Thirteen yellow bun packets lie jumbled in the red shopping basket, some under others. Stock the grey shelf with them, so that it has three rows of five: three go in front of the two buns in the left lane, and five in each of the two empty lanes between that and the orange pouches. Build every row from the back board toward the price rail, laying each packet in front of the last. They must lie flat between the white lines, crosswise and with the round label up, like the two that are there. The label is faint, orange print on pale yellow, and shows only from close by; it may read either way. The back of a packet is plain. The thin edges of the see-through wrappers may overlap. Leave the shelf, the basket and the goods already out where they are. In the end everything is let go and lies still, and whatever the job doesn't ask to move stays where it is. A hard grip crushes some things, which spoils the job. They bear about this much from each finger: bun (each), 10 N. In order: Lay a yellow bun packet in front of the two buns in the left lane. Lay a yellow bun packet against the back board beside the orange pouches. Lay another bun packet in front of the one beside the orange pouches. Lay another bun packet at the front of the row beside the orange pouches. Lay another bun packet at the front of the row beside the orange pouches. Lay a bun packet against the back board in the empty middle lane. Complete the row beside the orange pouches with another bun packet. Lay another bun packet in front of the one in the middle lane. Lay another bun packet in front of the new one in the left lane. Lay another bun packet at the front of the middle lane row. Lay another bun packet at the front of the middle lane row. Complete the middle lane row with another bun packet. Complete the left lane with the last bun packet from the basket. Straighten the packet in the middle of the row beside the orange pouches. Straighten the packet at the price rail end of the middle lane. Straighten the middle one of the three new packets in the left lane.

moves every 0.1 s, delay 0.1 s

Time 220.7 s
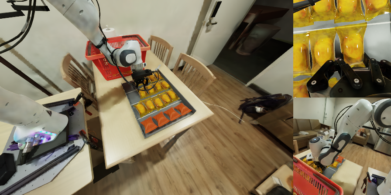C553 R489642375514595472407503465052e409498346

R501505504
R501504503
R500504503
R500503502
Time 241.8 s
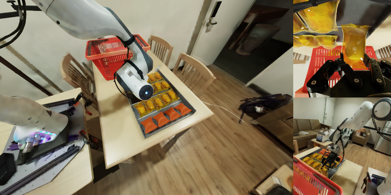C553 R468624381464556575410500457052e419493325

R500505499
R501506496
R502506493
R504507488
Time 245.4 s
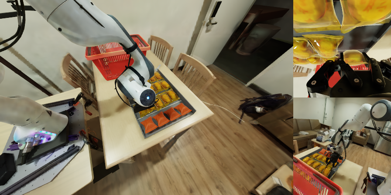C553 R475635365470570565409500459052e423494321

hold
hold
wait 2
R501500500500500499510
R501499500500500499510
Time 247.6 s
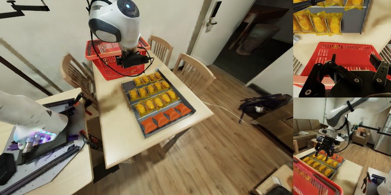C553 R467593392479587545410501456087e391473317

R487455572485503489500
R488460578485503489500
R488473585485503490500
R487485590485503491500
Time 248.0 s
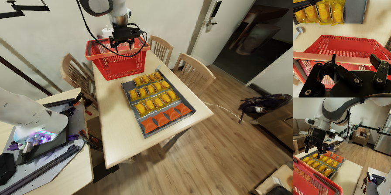C553 R459577413491596528410504456087e384471319

R490513590483503491500
R493536589482503491500
R497564578482502491500
R499581568482502491500
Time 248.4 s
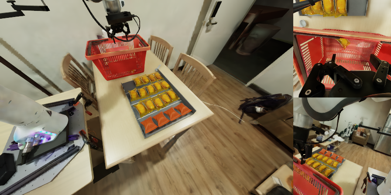C553 R452576435501599512410506456087e386477331

R502590554483502492500
R503592545484502492500
R504581538486502492500
R504570533488502493500
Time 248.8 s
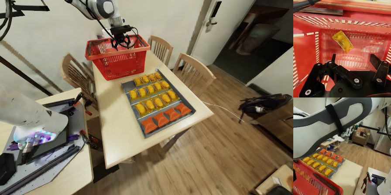C553 R449600447509599494411506455087e390490350

R505546527493502495500e509547536
R506526521496501496500e508532522
R506512516
R504505512
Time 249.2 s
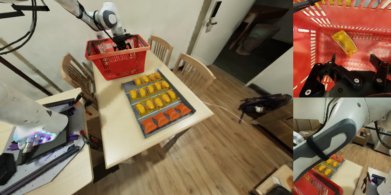C553 R449613451514598486411507455087e391501360

R501504511
R499507510
R499509508
R499508506
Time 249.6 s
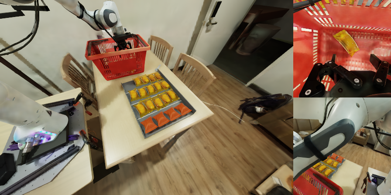C553 R450613453515598486411507455087e392503361

R500506504
R500502502
hold
R500497499
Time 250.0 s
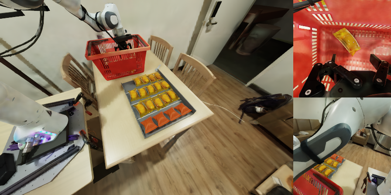C553 R450615454515598486410507456087e393505362

R499497499
R499498498
R499498498
R499499498
R499499498
R499499498
R499499498
R500501496499500497460
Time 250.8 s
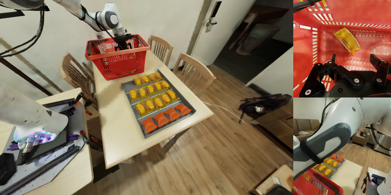C553 R450615454515598486410507456087e393505362

R502504494497500494460
R505514489495500489460
R508523486493500484460
R510534486494500486460
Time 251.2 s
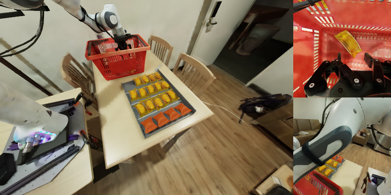C553 R452616453521596482411511456059e392506363

R512542490497500490460
R512541494499499494460
R514535497501499496468
R512528499501500497477
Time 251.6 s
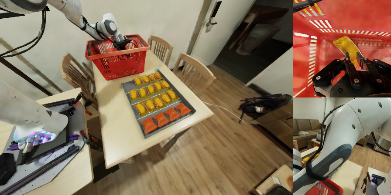C553 R453625449528593477412516455025e390508365

R508523502502500498487
R506521503
R505521505
R506517505
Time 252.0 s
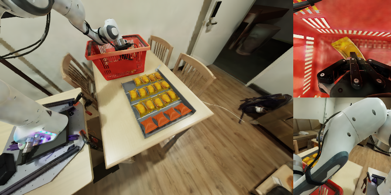C553 R454632447529593477412516455002e391512367

R506513505
R506508505
R506507505
R506507505
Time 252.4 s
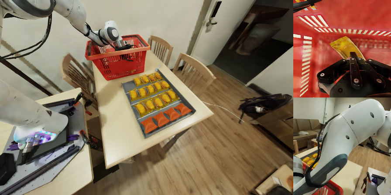C553 R454634447529593477412516455002e391513367

R506507504
R508507510
R510508516
R512512521
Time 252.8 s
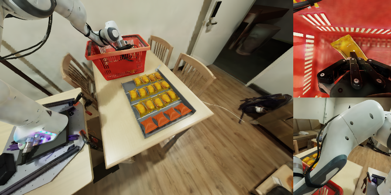C553 R455634449530593479413518455002e391513368

R512517523
R508515516
R504509511
R501500507
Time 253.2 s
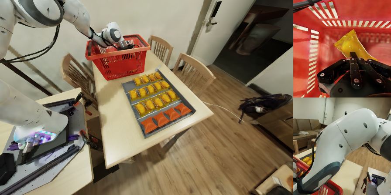C553 R459637455533592479413521455002e392521370

R499494502
R497480500498500503498
R496467498498500503498
R491456498498493508498
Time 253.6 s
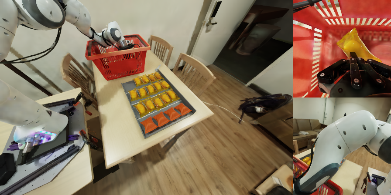C553 R460635456534592480413522455002e393522371

R485448497499486513498
R478454495500480517540
R472463492500477521540
R470472489501477520540
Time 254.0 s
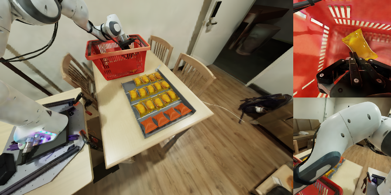C553 R460625459530594484418517445010e394517368

R470477490501479519540
R475482491501485514540
R479486493501490510537
R482488494501494507528
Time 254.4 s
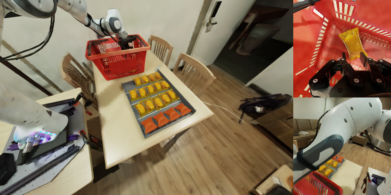C553 R456621458520597488427506432047e396511364

R483490495501496506519
R484490495501497505509
R485490495501497505500
R488490495501498504500
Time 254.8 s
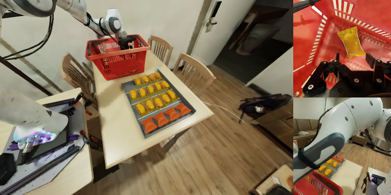C553 R454621457518598489429505430070e396510364

R493492495501499503500
R497496496
R499500498
R500503500
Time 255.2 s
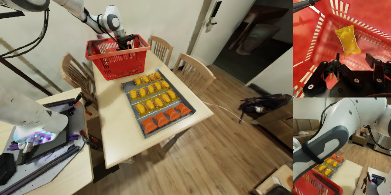C553 R452618456515598490430503429070e396506362

R500504502
R501503502
R502501503
R502501503
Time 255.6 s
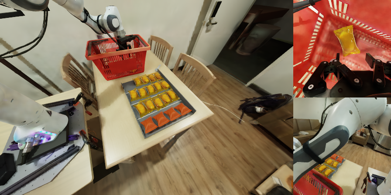C553 R451618455515598490430503429070e396506361

R502501503
R502501503
R502501503
R502501503
R500506503499497499510
R499511503498493499510
R496522503495486498507
R493531504492480497500
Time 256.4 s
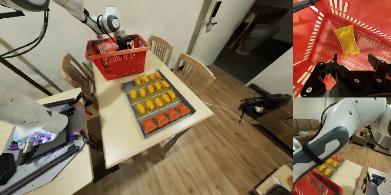C553 R451620456514598490432502427080e396507362

R494542503491476496500
R495550504490474495500
R500547502492480496500
R505541501494486496500
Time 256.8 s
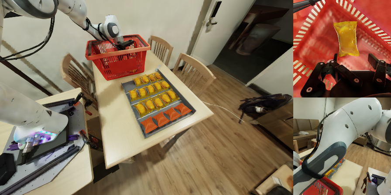C553 R447629455518597486447498416080e396511365

R510530501497492497500
R512522501498495497500
R513517500499496497500
R514516499499497497500
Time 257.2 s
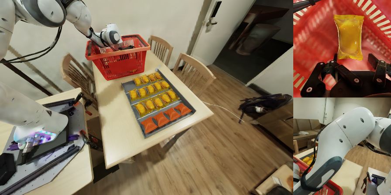C553 R447642455520597484455494411080e396519368

R512511499499497497500
R511506500499498497500
R509502501499498497472
R508499502499498497472
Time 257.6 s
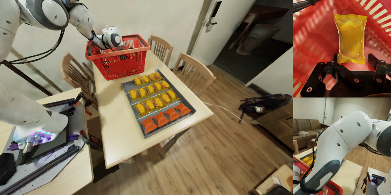C553 R448645454520597484455494411078e397521369

R507498501499498497476
R507498500499498497486
R504491501499498498495
R500485502
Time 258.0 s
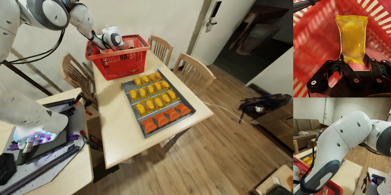C553 R449645455521596484456495410052e397521369

R496466504
R492449503500500499500
R490425500501503500500
R488408495502506502500
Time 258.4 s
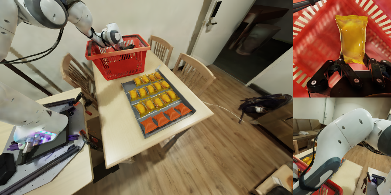C553 R450638458523596486457497410052e396518368

R486398490503508503500
R484395485504510505500
R482397482505510506500
R482400481505511506500
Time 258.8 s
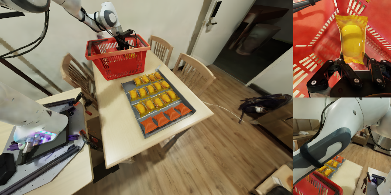C553 R450613461523597489453501412052e394507363

R483432481503509506500
R484463482501506505500
R485490484500504504500
R486504487499503503500
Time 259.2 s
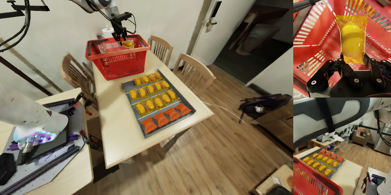C553 R449587459520598493447505415052e391496355

R487506489499503503500
R489502491500503503500
R491499493501503502500
R494496495
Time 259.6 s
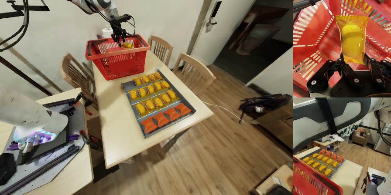C553 R447590457518598491446502416052e391495355

R497495496
R499496499
hold
hold
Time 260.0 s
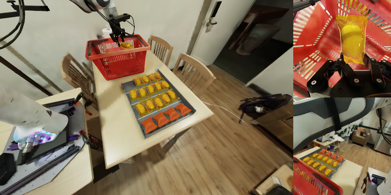C553 R446588456517598492444503417052e391493353

R501503502
R501503502
R501502502
R501501502
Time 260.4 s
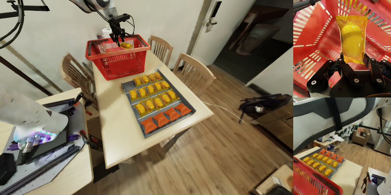C553 R445588456517598492444503417052e391492353

R501501502
R501501502
R501501502
R501501502
R501493502501500501500
R500485502503501502500
R499467502508503504500
R499451500511505506500
R503439480517507510500
R507434460521509513500
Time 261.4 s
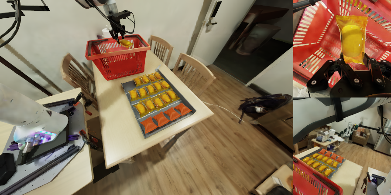C553 R446581458513599499440507420052e391490349

R514449433523509515500
R518465412523509515500
R518483401521509515500
R516495397520508514500
